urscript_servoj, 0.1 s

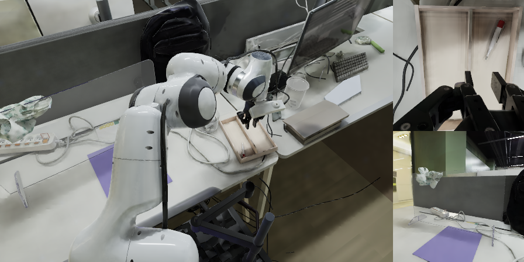R joints -35 51 -32 -83 28 126 -62, 360 -624 129, -4 -2 -100, 21 98 -3, 31. Camera -211 -25 981, 58 -33 -75, -50 -87 0
servoj([-0.6101, 0.8936, -0.5535, -1.4486, 0.4930, 2.1978, -1.0796])
rq_move(167)

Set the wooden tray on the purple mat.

servoj([-0.6512, 1.0052, -0.5083, -1.3220, 0.5178, 2.2154, -1.0745])
